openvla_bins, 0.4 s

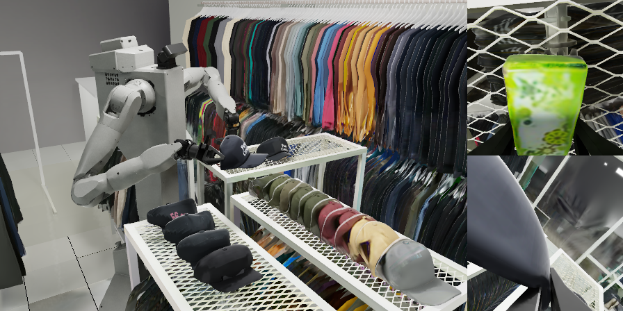R -44 11 1599, 84 19 -50, -44 -31 -84, 7. L -5 -5 2320, 2 95 33, -39 -29 87, 49. Camera 839, 0 -94 -34

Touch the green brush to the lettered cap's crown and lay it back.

104 131 98 130 134 135 0 123 136 136 129 126 129 84
